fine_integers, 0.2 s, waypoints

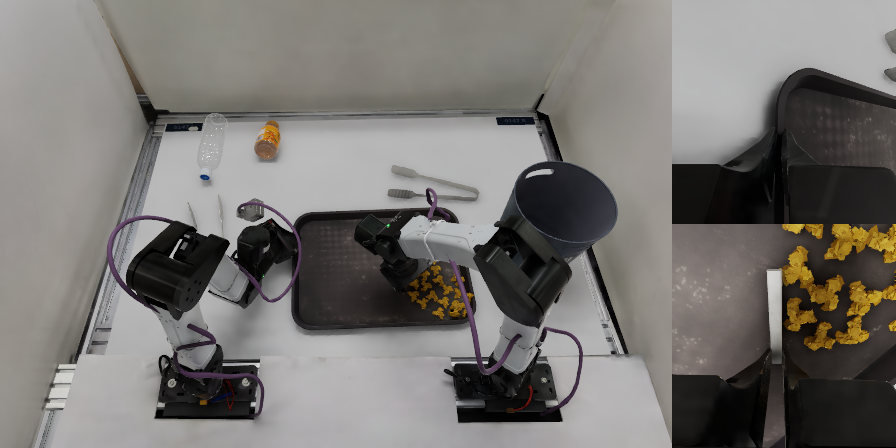R 218 -107 20, 19 -29 -94, -82 -57 1, 8. L 344 143 21, 86 -30 -41, 2 -79 62, 7. Camera -179 21 945, 52 2 -86, 0 -100 -2
21771,-10743,1952,26033,-13527,4584,762,34420,14251,2114,22084,4619,12485,730

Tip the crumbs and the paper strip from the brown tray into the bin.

16135,-10944,2168,26812,-12492,4507,0,34345,14287,1665,22209,4530,12372,0
